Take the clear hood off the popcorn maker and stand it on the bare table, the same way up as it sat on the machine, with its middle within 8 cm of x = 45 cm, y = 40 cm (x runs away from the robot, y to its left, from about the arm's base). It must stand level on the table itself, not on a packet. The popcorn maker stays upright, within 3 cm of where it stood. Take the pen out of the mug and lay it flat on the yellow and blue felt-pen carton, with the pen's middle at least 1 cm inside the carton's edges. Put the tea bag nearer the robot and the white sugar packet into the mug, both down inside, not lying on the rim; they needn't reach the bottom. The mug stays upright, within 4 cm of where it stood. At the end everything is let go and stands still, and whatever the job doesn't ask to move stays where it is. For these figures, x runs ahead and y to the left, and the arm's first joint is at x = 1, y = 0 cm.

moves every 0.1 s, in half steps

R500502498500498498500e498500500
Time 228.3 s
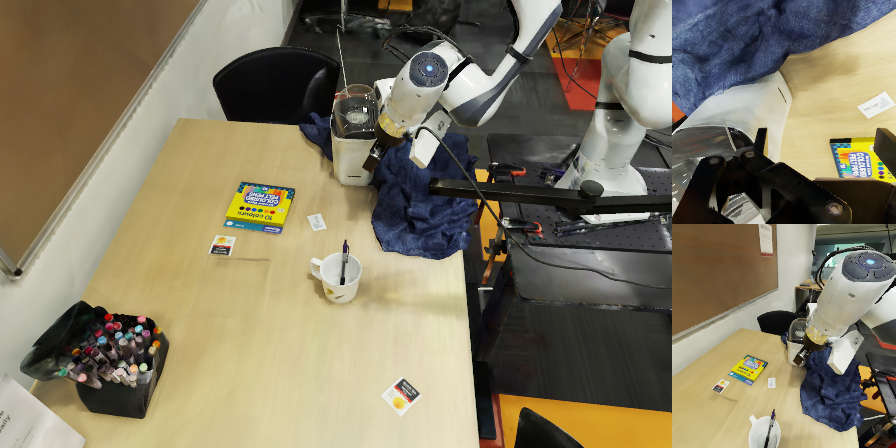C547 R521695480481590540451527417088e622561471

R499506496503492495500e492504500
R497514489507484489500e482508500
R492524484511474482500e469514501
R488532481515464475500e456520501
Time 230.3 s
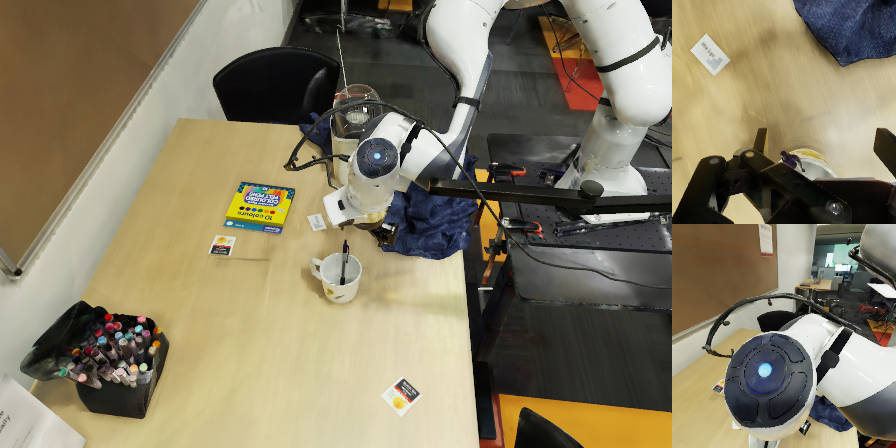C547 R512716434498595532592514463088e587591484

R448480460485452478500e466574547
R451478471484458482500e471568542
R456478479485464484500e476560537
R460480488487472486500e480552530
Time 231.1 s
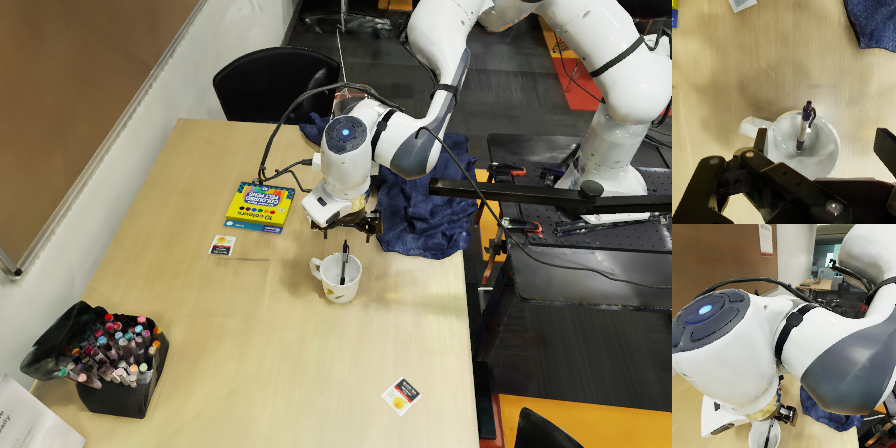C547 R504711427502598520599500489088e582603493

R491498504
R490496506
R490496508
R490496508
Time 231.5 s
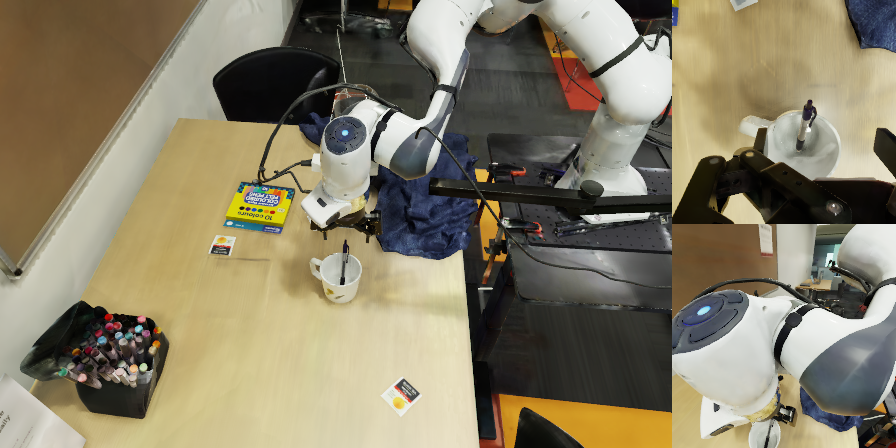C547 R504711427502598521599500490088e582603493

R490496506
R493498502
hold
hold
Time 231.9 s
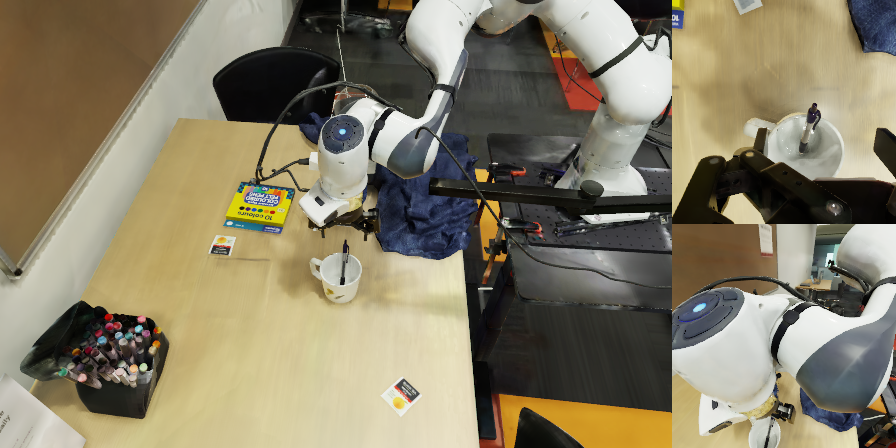C547 R503710428502598521600500490088e582604493

hold
hold
hold
hold
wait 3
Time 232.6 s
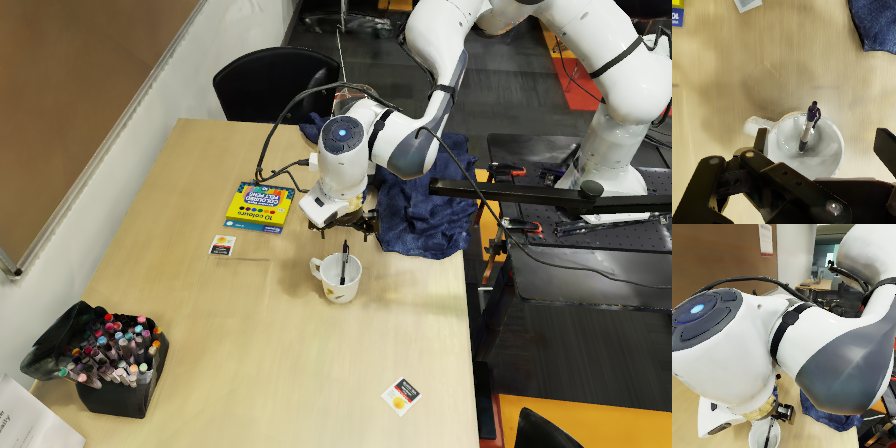C547 R503710428502598521600500490088e582604493

R500522506500496500472
R501540511500494500472
R503544511500494500474
R504548507498494500471
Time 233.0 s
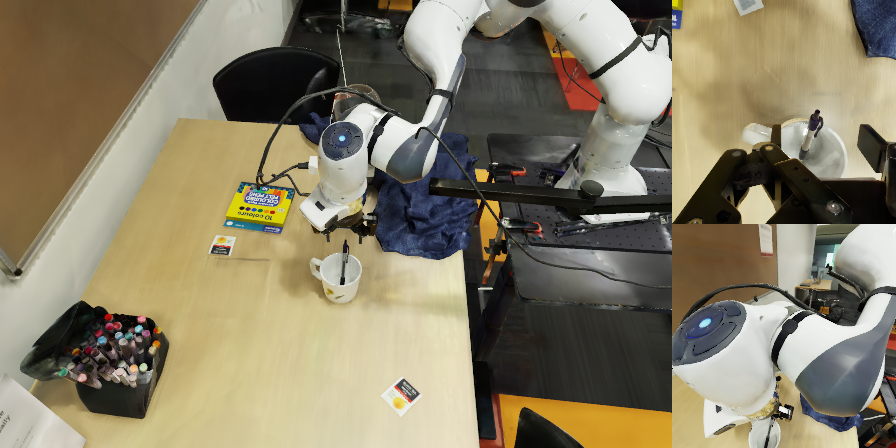C547 R503714430503597523600499492062e581606493

R503546503496494501480
R500540500495496503490
R499532498495496503500
R499528496495496503496
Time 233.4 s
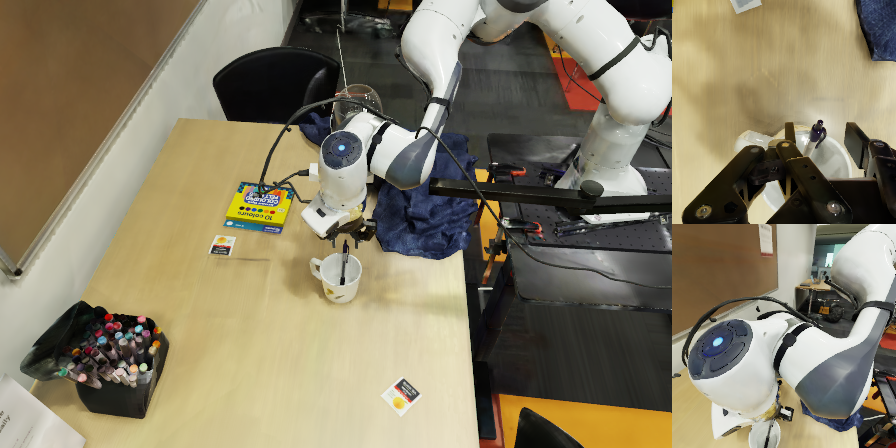C547 R503719431503597523600498494047e580609494

R499524496495498503495
R499524496495498503495
R497524497
R497524497495498503500
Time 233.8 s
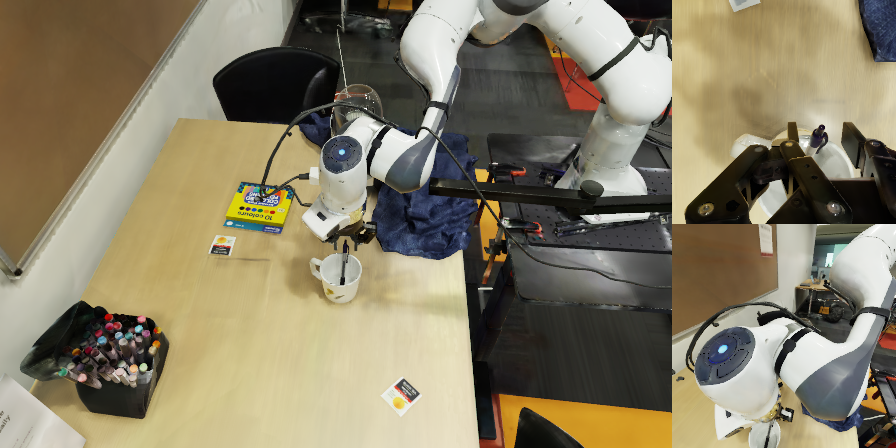C547 R504722431504597523600498494042e580610494

R497518495495498505500
R496514493495498505500
R496508493495498505500
R498506493
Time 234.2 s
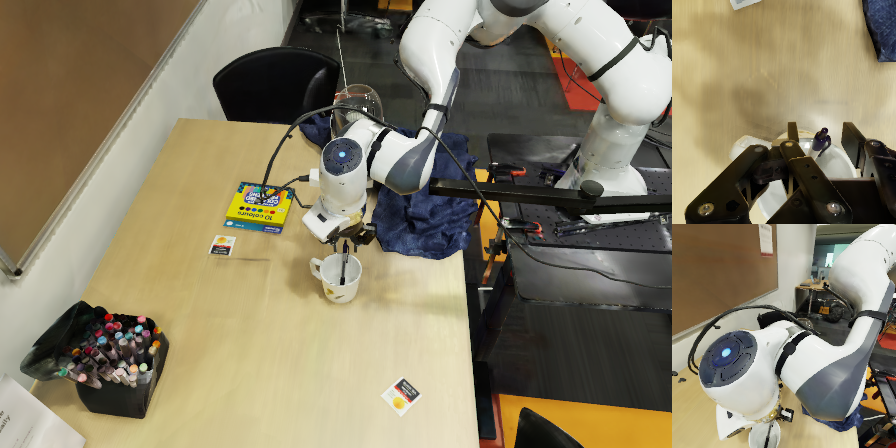C547 R503723432503597523600498494042e579610494

R498506493495500503460
R498506493497500503460
R501506496497500503461
R503504497498500501471
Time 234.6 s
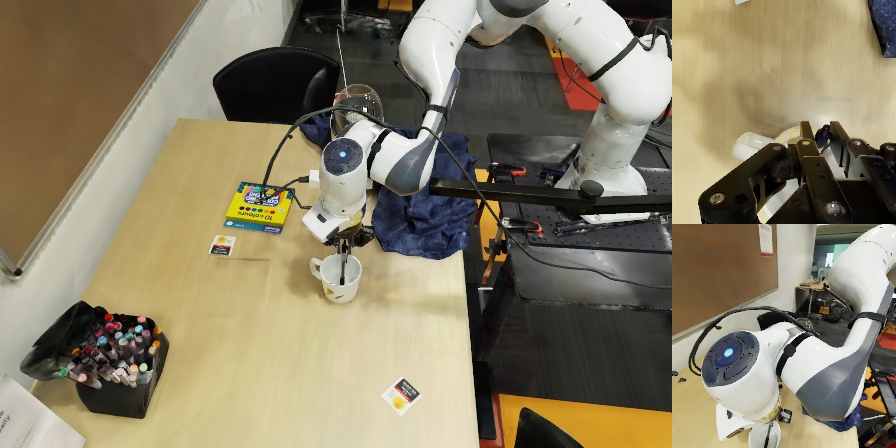C547 R503724431502598521600499495018e579611494

R504500499500500502480
R506500501500500500486
R506500501500500500486
R505500503500500500486
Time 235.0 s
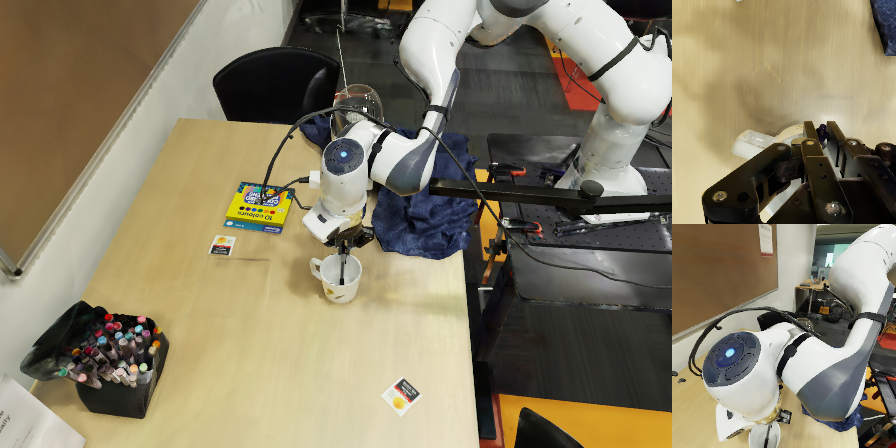C547 R503724430501598521600500495015e579610494

R505500503
R505500503
R503500503
R503500503
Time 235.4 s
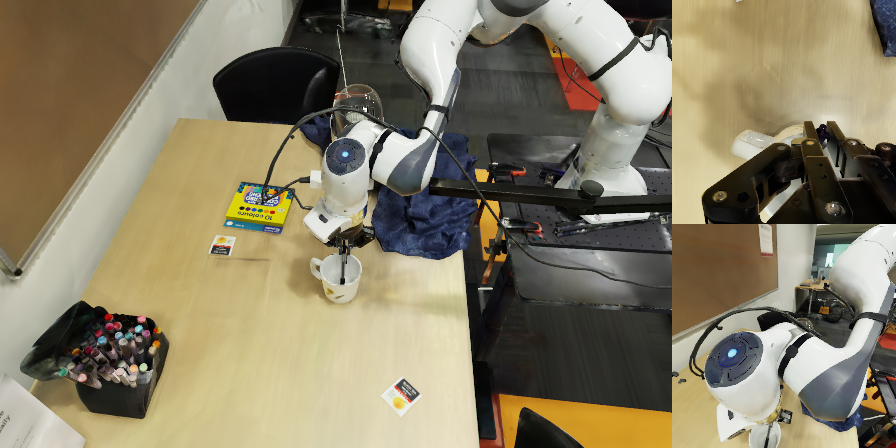C547 R503724430501598521600500495015e580610494

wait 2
R502466507
R501432511
R502384515
R504344517
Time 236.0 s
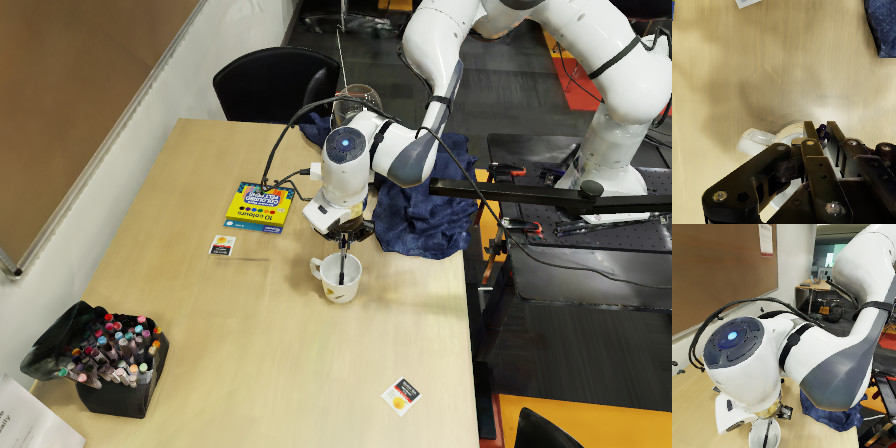C547 R503717431501598519600500494015e582606496

R505346522505506505490
R507366522505510514490
R507410522504520524490
R507444522502528532490
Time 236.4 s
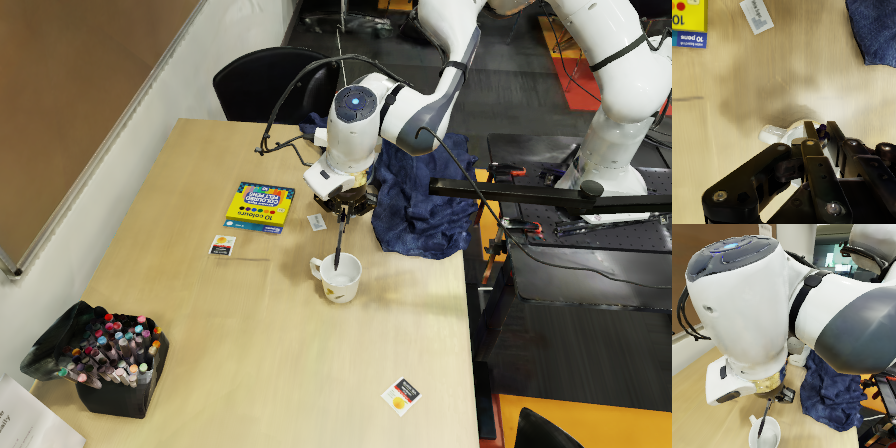C547 R502700434495598520599508487015e588596498

R500468525499534537490
R491478529496536542490
R482484533495536544490
R477486535493536544490
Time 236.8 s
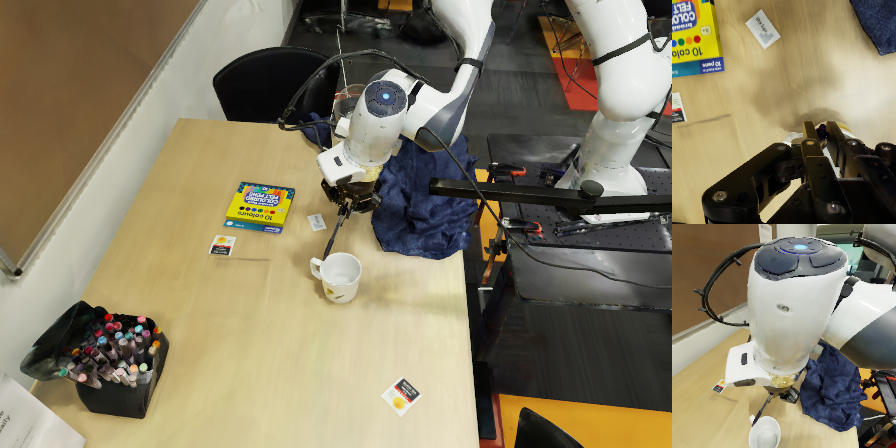C547 R502700438481596520591525468015e594590502

R469490540493538544490
R465492543491538543490
R458496545489538545490
R455500547487538544490
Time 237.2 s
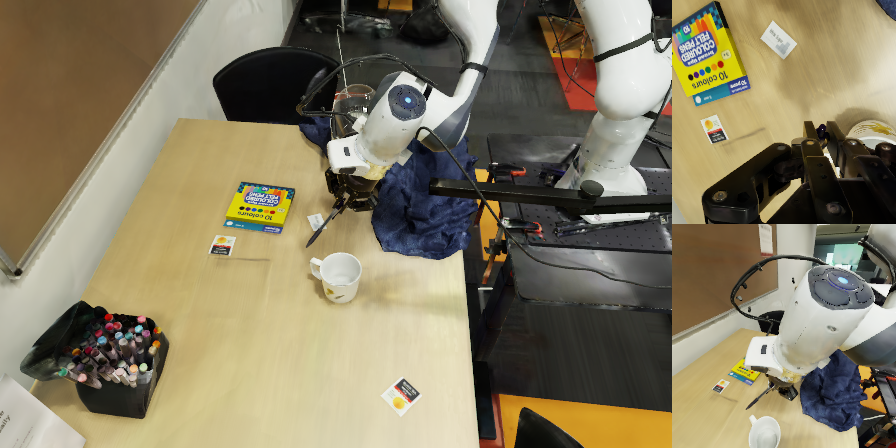C547 R499703445466592520577539449015e597587504

R449504549485538542490
R444508550484538541490
R438510551482540539490
R434514551480540538490
